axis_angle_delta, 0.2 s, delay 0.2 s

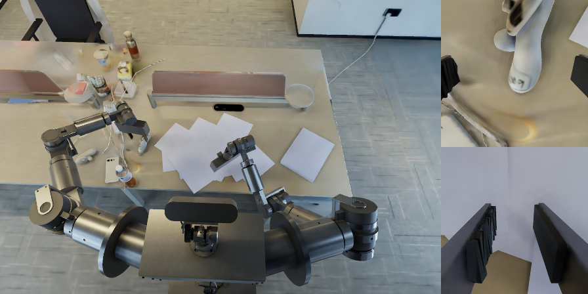R 444 -33 60, 17 14 -98, 63 -78 0, 27. L 583 461 85, 0 0 -100, -16 -99 1, 84. Camera -166 -46 1362, 49 2 -87, 4 -100 0

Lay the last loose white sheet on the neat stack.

right position: -0.8 0.7 -0.2; rotation: -0.38 0.40 0.83 1.3; gripper: 2.8
left position: 0.0 0.0 0.0; rotation: 0.53 0.17 0.83 0.1; gripper: 8.5
